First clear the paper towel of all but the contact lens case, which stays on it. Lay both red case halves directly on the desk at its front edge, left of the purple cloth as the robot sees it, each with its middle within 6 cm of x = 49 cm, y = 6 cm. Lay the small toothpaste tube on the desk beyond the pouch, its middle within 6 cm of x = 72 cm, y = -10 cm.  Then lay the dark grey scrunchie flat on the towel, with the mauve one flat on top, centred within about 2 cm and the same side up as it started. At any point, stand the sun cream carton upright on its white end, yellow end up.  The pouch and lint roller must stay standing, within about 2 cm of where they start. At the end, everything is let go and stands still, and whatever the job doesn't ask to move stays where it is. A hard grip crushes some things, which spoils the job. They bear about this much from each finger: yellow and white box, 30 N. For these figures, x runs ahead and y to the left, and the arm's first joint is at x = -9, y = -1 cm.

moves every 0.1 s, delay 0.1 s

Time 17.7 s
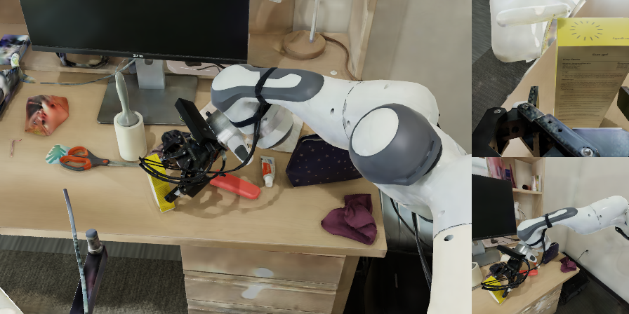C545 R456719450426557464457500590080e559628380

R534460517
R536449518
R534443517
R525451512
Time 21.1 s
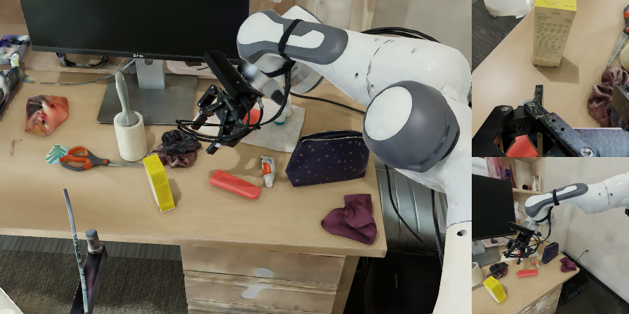C545 R479702470440577478451486586072e561615377

R528514551541488469500
R529515547539487468500
R530517545538486466500
R532519545535486466500
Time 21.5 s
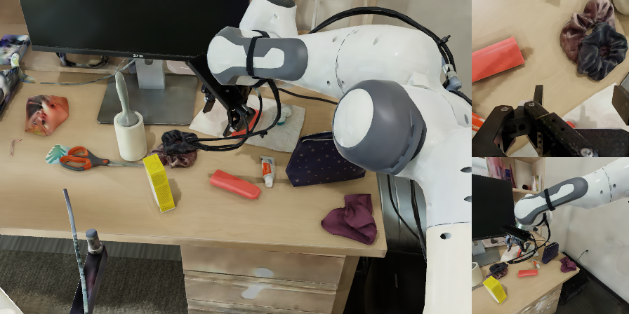C545 R487705488470595510436472571072e551610375

R531521545533487466500
R528524542527488469500
R525527541523490473500
R516530533516492482500
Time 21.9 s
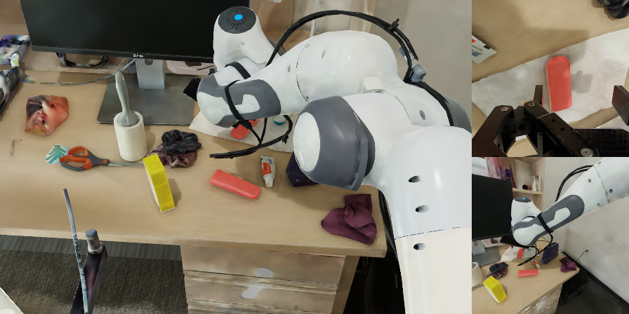C545 R498708502502592539418479554072e541610374

R508535528511494488500
R502534518506496495500
R499531513504497499500
R497525508503498501500
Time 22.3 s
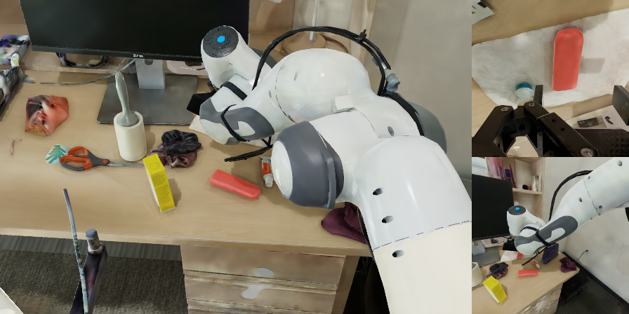C545 R502712509513587548413487548072e536617374

R497520505502498501500
R497518503
R496517501
R497518500
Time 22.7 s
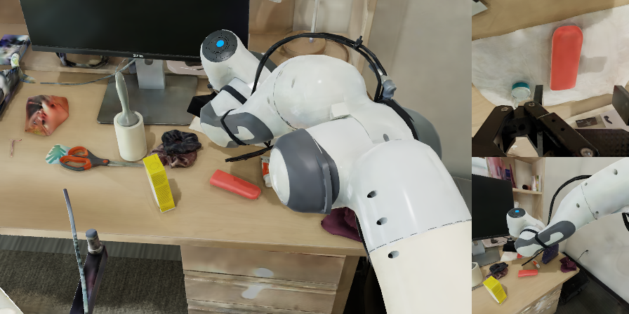C545 R502713511514586550413486547072e535620375

R498519499
R498518499
R498513500
R500506501
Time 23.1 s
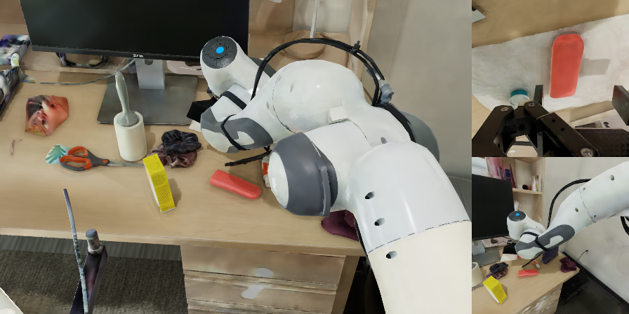C545 R501717510513586550412486546072e535622375

hold
R500497501
R499496500
R498498498
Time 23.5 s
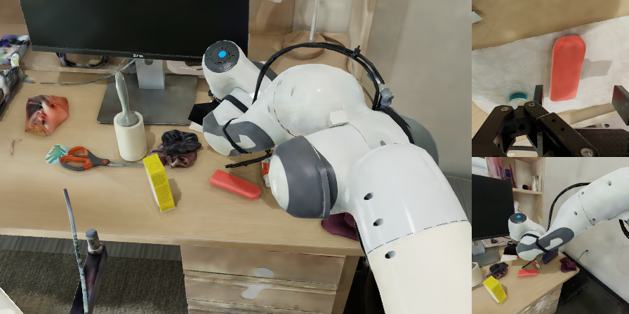C545 R502718511512585551413485546072e536624376

R499500497
R500500497
R501500497
R501500497
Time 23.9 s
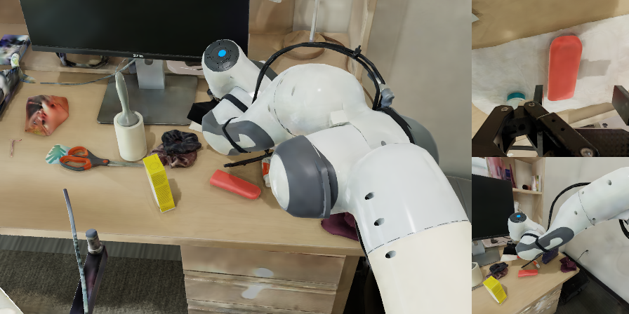C545 R501718511512585551413484546072e536624376

R501500497
R501500497
R502507496
R503513495
R503518496
R503520499
R502519503
R501517505
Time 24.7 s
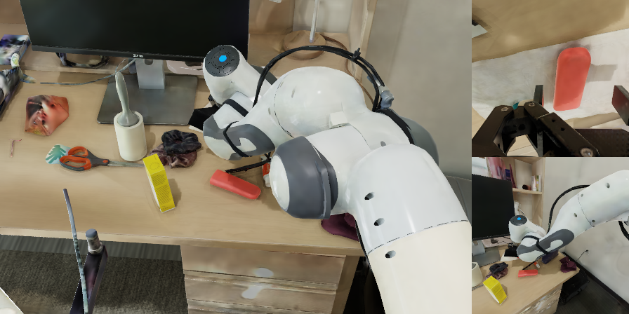C545 R502722509512586549412486546072e536625376

R500514508
R499511510
R498509511
R498508511
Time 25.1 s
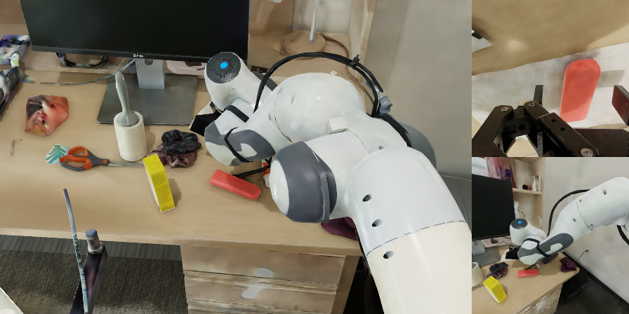C545 R503726508513587548413487547072e536627376

R498507510
R498506510
R498504509
R498503509
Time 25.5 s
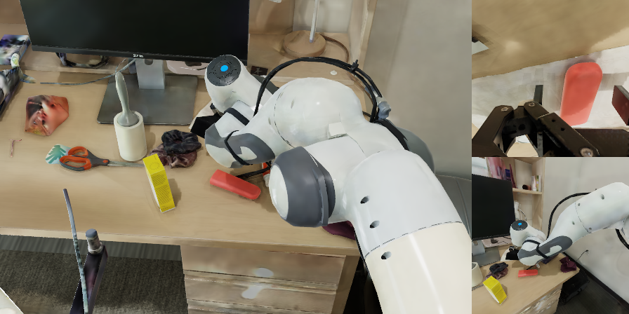C545 R503728509513586549413486547072e536630376

R498502508
R498502507
R498502507502500501460
R498502506501500501460
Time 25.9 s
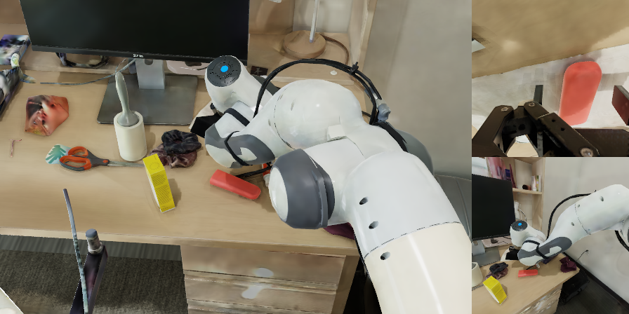C545 R503728510512586549413486547070e536631376

R499502504501500501460
R499501502500499501460
R499500501500499500460
R500499500500499500460
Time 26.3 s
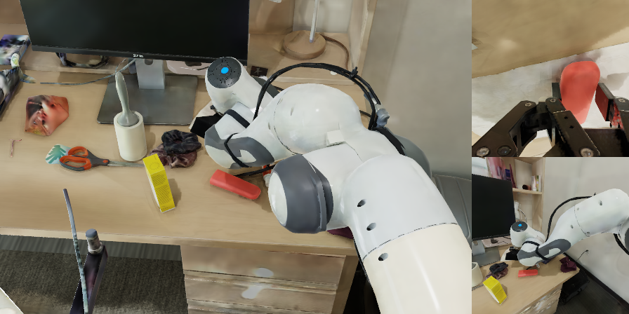C545 R502729511512586550413485547038e536633377

R500499500500500500465
R500499499500500500465
R500499499500500500465
hold
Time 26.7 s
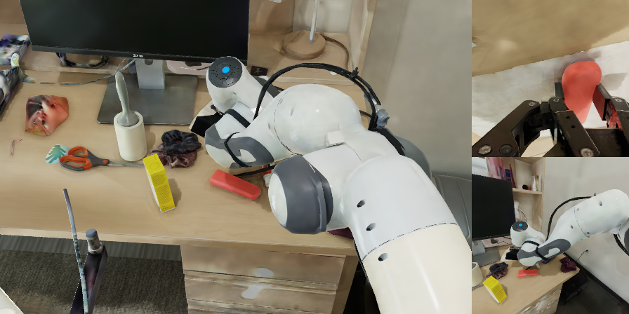C545 R502728512511586550413484546036e536633377

hold
hold
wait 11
R500489497
R499479495
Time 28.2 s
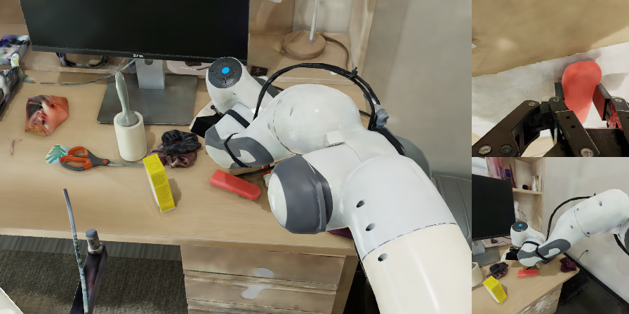C545 R502728511511586550413484546036e536632376

R496465479499505500490
R493455463497509501490
R488455437495519502490
R485458416493527502490
